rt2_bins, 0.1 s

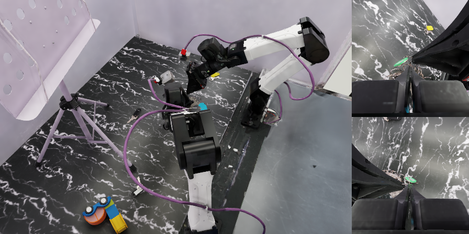R 279 -189 108, 68 35 -64, 26 -94 -24, 2. L 275 -161 98, 29 -89 -35, -69 -45 57, 2. Camera -4 472 844, 28 -55 -79, -89 -45 0

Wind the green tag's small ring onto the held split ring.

0 127 128 129 127 130 128 255 127 128 128 129 125 127 255
